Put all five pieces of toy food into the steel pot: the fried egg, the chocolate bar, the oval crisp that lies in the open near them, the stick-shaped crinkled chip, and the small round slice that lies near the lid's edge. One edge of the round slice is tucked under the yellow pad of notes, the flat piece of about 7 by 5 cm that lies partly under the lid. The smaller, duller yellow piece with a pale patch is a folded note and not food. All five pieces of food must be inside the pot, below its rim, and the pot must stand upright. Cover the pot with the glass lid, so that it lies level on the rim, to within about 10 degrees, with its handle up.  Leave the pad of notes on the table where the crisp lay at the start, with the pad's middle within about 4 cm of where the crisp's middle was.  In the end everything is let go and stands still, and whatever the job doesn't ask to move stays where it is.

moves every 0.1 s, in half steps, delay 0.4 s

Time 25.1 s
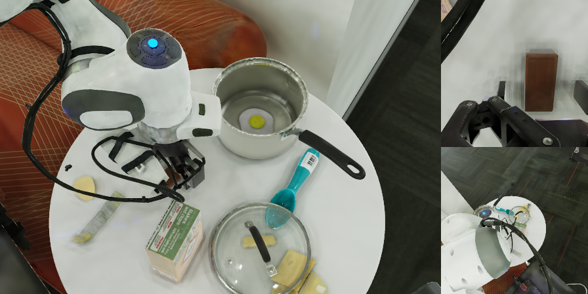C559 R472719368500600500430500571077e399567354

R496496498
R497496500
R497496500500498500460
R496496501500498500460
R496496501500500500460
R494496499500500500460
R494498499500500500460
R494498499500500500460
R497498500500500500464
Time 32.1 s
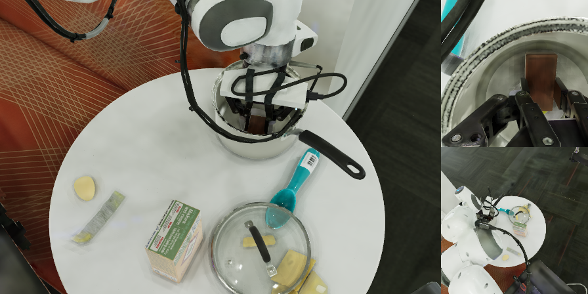C559 R511713388496598480402500520032e412596364

R497492500501498502513
R497492500500498500507
R497466500
R497440500
R492398499504492502500
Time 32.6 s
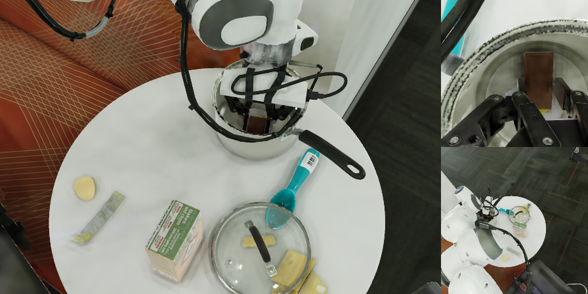C559 R511712388496598479402500520041e412596364

R485364497506486501500
R463350488508478504500
R438348480510474503500
R411388471509474505500
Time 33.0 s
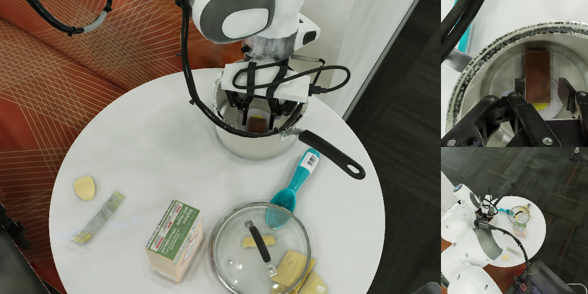C559 R512707388496598480402501520045e411593364

R392426463509476505500
R382460460508476504500
R407486469508480501500
R408506470509480498500
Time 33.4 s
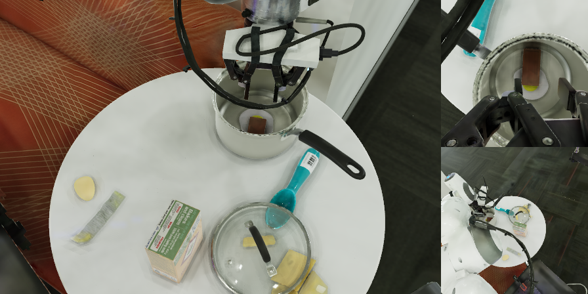C559 R510685388498598482401501512045e405580361

R408518470510480497500
R403526467510480497500
R420522469509484495500
R420524469509484495500
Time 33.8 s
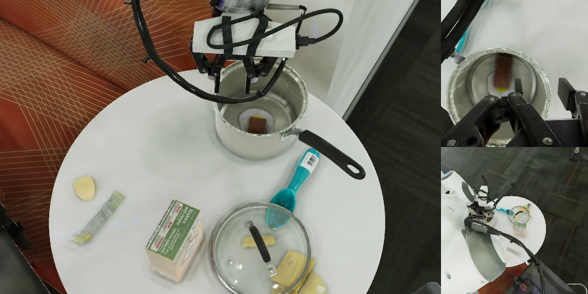C559 R497677383496599484400497503045e396565356

R420528469509482495500
R413534467512480496500
R428530473509484495500
R425530470509484495500
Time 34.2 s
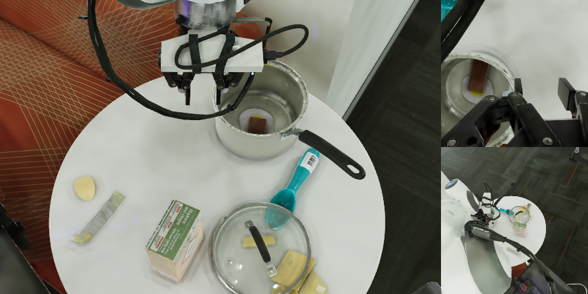C559 R484680379497599487400496495045e389557352

R424530471511482494500
R417534468511480494500
R431526473511484494500
R428526473511484494500
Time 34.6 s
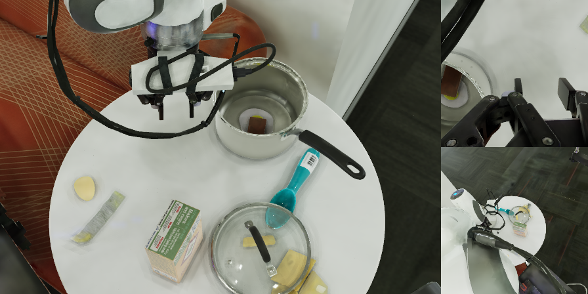C559 R474684376497599489401496489045e384553349

R427528471512484496500
R420532469512484496500
R433526473512488496500
R431528473512488496500
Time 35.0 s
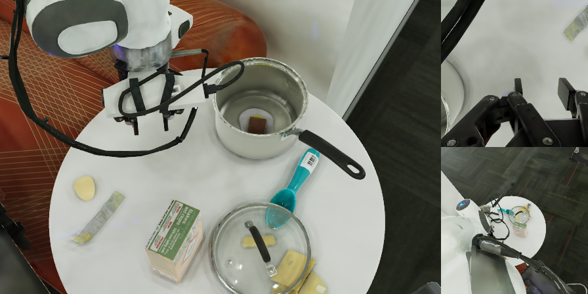C559 R462690372497600492402496480045e380549346

R429530474512486496500
R425534472513486495500
R436530476511490494500
R444530478509494493500
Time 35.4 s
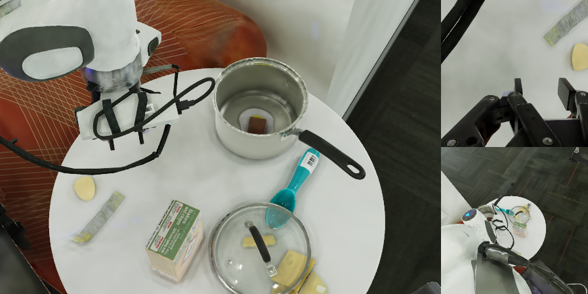C559 R452695368497600494404496472045e377547344

R457526480508496494500
R465526484508498494500
R473522485506498495500
R480520488505500493500
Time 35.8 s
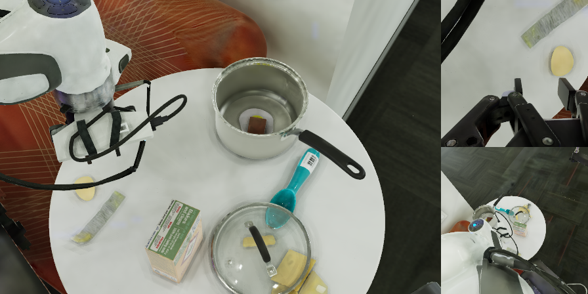C559 R442700365497600497406496467045e375546343

R486518488505500493500
R489518489505500493500
R491518489503500495500
R491518489505500496500
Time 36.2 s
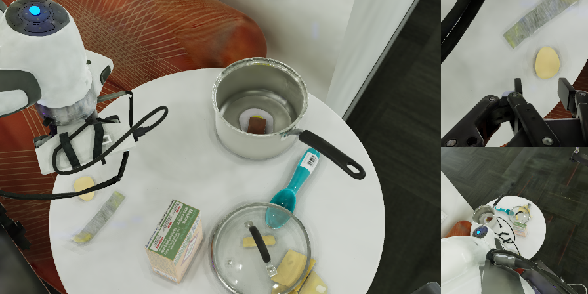C559 R436703363497600498406497465045e375546342

R494520489505500496500
R497518490503500495500
R503516490503500495500
R504514492503500495500
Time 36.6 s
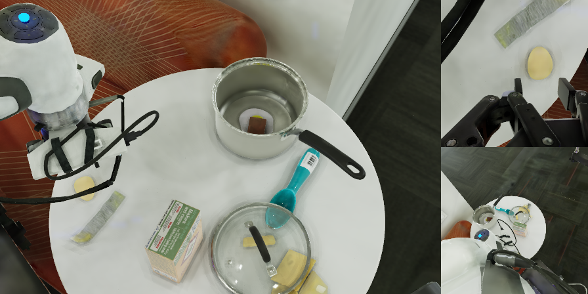C559 R433705363497600498407497464045e375546342

R507512492503500495500
R508510494503502495500
R508510494503502495500
R507508492
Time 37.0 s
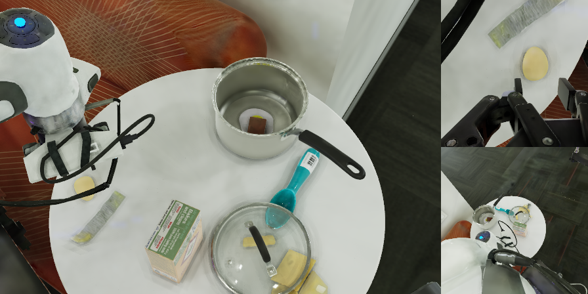C559 R432706362497600499407497464045e376546342

R505506493
R503504495
hold
hold
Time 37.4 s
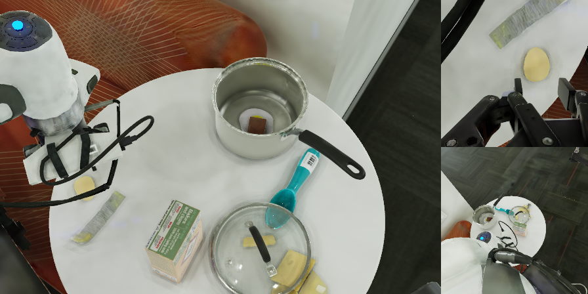C559 R432707362499600500407499464045e376547343

hold
hold
R499516498500496500514
R498530497500494500514
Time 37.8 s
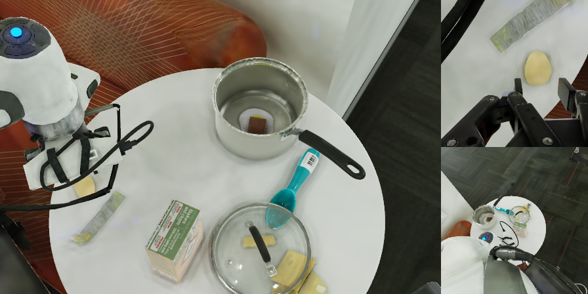C559 R433708361499600500406500465045e377547343

R496542495500492500511
R495546494500494500500
R498542494500494500500
R499534496
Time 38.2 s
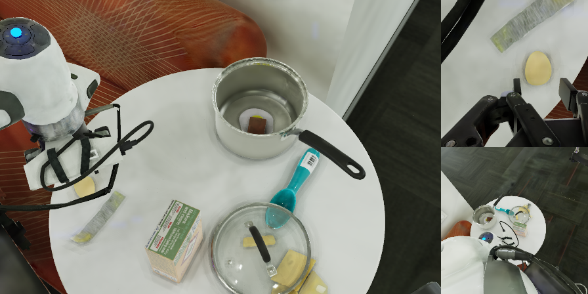C559 R433709361500600500407500463056e379548343

R502528499500494500500
R506524501
R506522501
R507524502500494500500
